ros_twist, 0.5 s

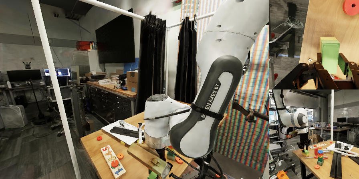R 339 187 54, 3 0 -100, 99 14 3, 31. Camera 114 478 511, 73 -64 -24, -66 -75 -3

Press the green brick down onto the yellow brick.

twist: {linear: {x: 0.000, y: -0.002, z: -0.001}, angular: {x: 0.00, y: 0.00, z: 0.00}}
gripper: {position: 0.000}
